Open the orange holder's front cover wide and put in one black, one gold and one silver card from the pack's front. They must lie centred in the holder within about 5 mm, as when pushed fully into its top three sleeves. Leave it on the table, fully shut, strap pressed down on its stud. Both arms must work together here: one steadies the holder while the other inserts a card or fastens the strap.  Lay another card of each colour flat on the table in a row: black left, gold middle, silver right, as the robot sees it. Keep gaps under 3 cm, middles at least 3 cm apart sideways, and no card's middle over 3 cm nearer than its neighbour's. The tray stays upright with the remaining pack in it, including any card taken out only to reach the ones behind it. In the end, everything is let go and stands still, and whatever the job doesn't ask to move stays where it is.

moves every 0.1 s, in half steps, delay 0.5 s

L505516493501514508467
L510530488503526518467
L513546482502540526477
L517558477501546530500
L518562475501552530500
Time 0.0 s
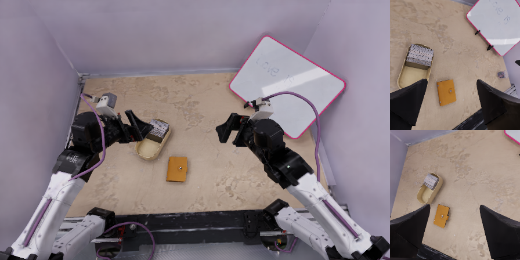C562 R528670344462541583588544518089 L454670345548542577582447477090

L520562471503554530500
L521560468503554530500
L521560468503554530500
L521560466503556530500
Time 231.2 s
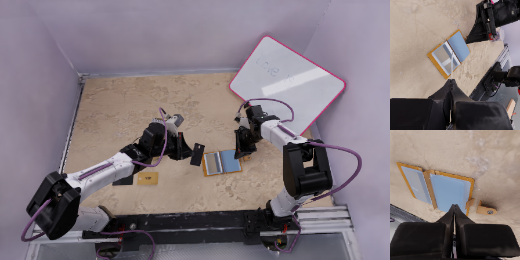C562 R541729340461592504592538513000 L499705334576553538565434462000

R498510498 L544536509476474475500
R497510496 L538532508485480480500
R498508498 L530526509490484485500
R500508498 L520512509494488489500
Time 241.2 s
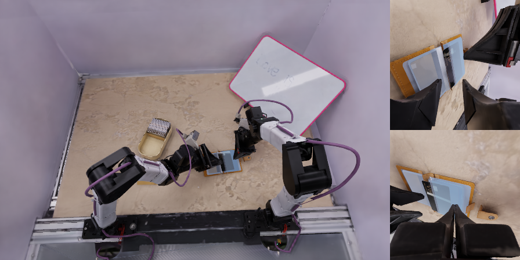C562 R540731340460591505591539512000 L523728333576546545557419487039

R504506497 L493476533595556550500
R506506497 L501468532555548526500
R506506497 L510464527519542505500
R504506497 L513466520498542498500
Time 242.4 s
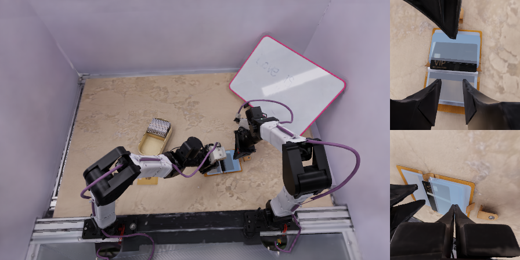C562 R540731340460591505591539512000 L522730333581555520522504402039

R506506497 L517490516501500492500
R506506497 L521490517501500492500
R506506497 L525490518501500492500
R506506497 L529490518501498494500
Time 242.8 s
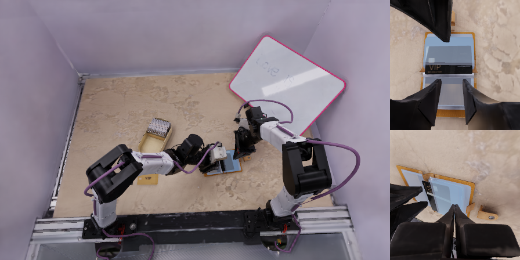C562 R540731340460591505591540512000 L524731332584553513514501401039

R506506497 L529490518501498494500
R506506497 L531490515501498494500
R506506497 L525490514499496494500
R506506497 L524488512499496494500
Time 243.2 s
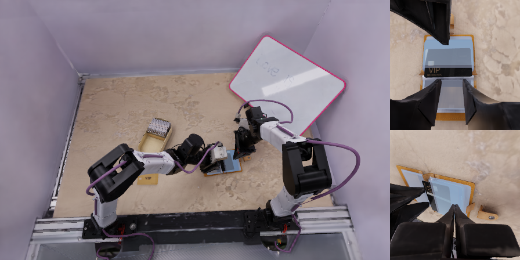C562 R540731340460591505591540512000 L525731333585552512514501401039

R506506497 L527486514499496494500
R506506497 L525486514499496494500
R506506497 L520484513499496494500
R506506497 L520484513501496494500
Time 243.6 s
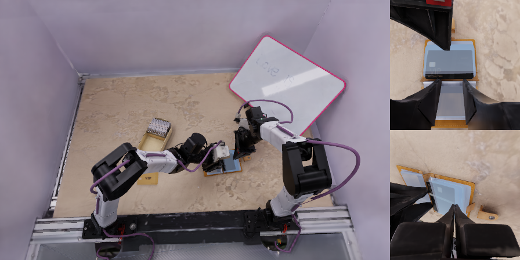C562 R540731340460591505591540512000 L528731334585551511513501401039

R506506497 L520484513501496492500
R506506497 L520484513501496492500
R506506497 L520482513501496492500
R506506497 L520482513501496492500
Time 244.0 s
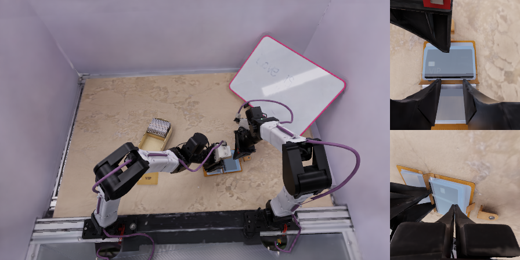C562 R540731340460591505591540512000 L529732334585552511513501401039

R506506497 L520482513501496492500
R506506497 L520482513501496492500
R506506497 L520482513501496492500
R506506497 L520484513501496492500
R506506497 L514478512501496492500
R506506497 L510476511503496491500
R506506497 L506450511503496491500
R506506497 L504426510503496491500
R506496497 L479416497510500498511
R508486499 L453406487517502503511
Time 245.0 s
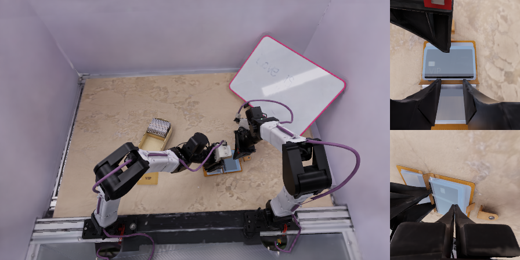C562 R540731340460591505591540512000 L529732334584553511513500401039

R510482498 L453408487521504503508
R508464499 L445416482528508508500
R506446501 L438428481533512515500
R504444501 L447448484529510514500
R482450503503504493500 L444436493533512515500
R462460502502510489500 L440428507537512518500
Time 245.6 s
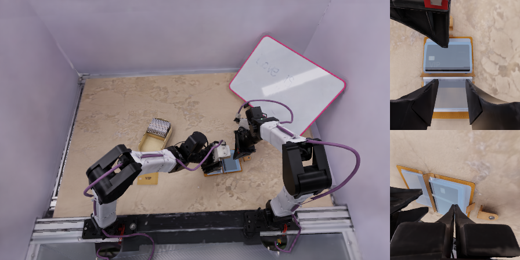C562 R540731340460591505591540512000 L525727332582556511513502401050

R445466501501518484500 L444418531542514524500
R438468504501524482500 L456408556545516525500
R460468514504524487500 L479420556537512514500
R471480519505520493500 L477424571537510514500
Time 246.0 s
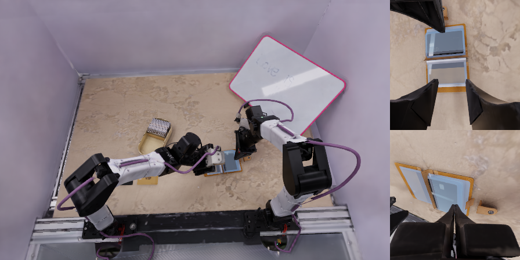C562 R541729340462593503592537510000 L516720328577562513507513401050

R474496516506516497500 L464436577536510521500
R480496517506512499500 L469442570531506515500
R482502515504506501500 L459446571535508515500
R490508512 L439466564533510519500
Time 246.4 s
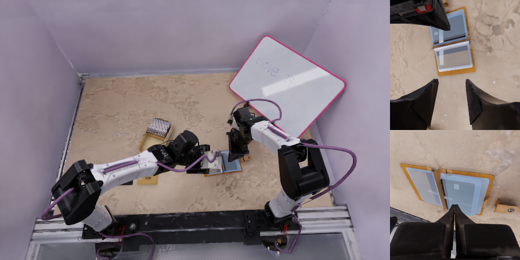C562 R533729337470595502595530507000 L509713329569571517495528404050

R493506509 L442472554529508516500
R495506507 L432468555533508515500
R497506507 L427466550537510516500
R497506507 L436464543534510513500
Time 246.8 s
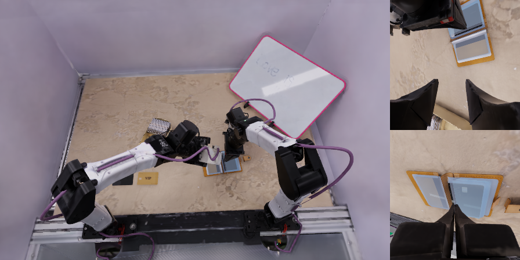C562 R530729337472596504596528501000 L506707337562575523486540409050

R495508505 L426464542537510514500
R491510506 L422462547539510516500
R491510506 L430466542534508513500
R486510504 L424464546539510514500
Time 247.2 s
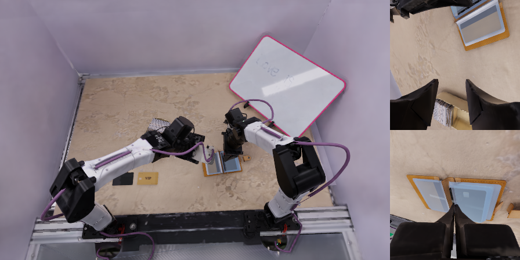C562 R529731338472596505596528501000 L497708343553580527475546415050

R483512505 L423464549541512514500
R483512505 L432464545536510512500
R482512503 L431458551538510510500
R484510503 L432456555540510510500
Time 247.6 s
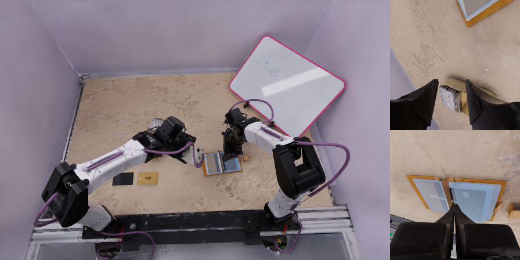C562 R529731338472596505596528500000 L486709346546582534464552422050

R484512503 L435460551537508506500
R484512501 L433472551531506501500
R484512501 L437484552526504496500
R490504502 L439494550521502493500
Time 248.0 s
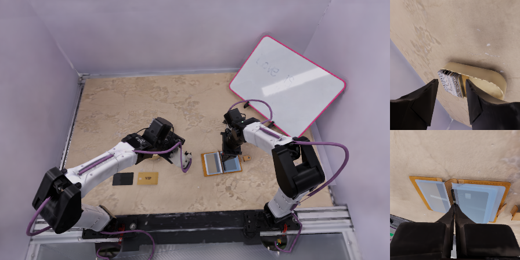C562 R528731338471596505596529500000 L474710350538584539453554430050

R493494505 L454502542518504489500
R493494507 L473502537518506487500
R493494505 L495492531518506487500
R493478505 L504484528516506487500
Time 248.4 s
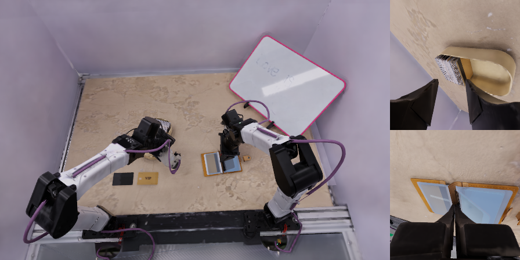C562 R526733338472596505596528501000 L463711354533583545446556437050

R493466505 L510476525514504488500
R493456505 L508476523514502488500
R493456505 L505478519512500488500
R493450509 L503480518510500488500
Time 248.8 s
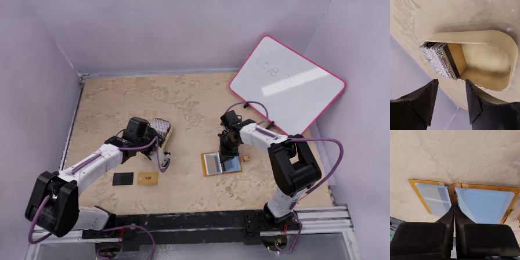C562 R526734337472596504596528501000 L453717357531582547445556438050

R494446511507502503500 L503480516509500491500
R494442513507502503500 L504480514507500493500
R492440513509502503500 L505486507505500495500
R492440513507500503500 L503488504
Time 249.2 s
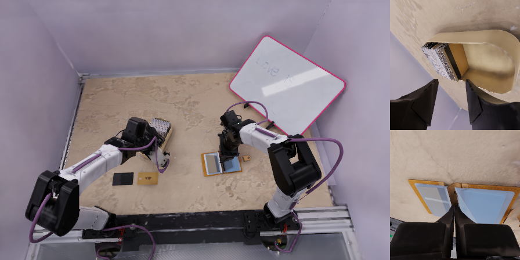C562 R526734337473596504596527500000 L454717358533581548445558440050

R494442511507500503500 L500492502
R495448509507500503500 L498494500
R497454509507500503500 L498494498
R495456509507500503500 L498496498
